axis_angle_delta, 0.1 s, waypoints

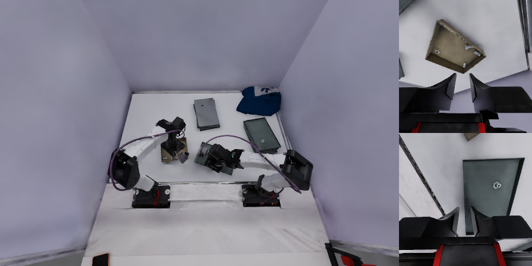R 137 -40 50, 19 50 -84, 93 -36 0, 32. L 229 204 122, -1 1 -100, -73 68 1, 37. Camera -167 40 969, 50 -1 -87, -1 -100 0

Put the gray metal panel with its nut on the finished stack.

right position: -0.1 -0.2 -0.2; rotation: -0.87 0.32 -0.37 0.7; gripper: 3.2
left position: 0.0 0.0 0.1; rotation: -0.19 -0.63 -0.75 0.5; gripper: 3.8
